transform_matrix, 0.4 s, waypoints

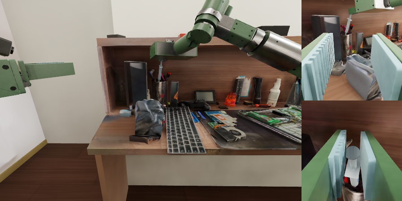R 734 -59 259, 95 23 -21, 23 -97 -4, 12. L 402 180 248, 81 -58 0, -58 -81 0, 31. Camera 124 3 272, 95 -1 -33, -2 -100 -1
right matrix: 0.217 0.230 0.949 0.734 0.013 -0.972 0.233 -0.059 0.976 -0.039 -0.214 0.259; gripper: 0.012
left matrix: -0.004 -0.581 0.814 0.402 0.000 -0.814 -0.581 0.180 1.000 -0.002 0.003 0.248; gripper: 0.031

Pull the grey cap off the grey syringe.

right matrix: 0.338 0.224 0.914 0.753 0.040 -0.974 0.223 -0.054 0.940 -0.038 -0.338 0.232; gripper: 0.007
left matrix: -0.004 -0.580 0.815 0.402 0.001 -0.815 -0.580 0.180 1.000 -0.002 0.003 0.248; gripper: 0.029
